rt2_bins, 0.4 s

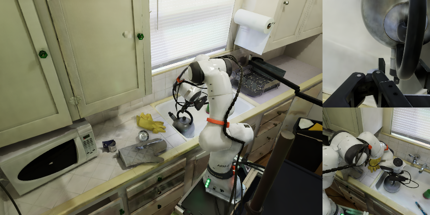R 504 -399 45, 36 -3 -93, -13 99 -8, 46. Camera -250 738 1105, 52 -60 -61, -76 -66 0

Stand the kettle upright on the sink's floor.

0 113 131 164 127 128 128 108
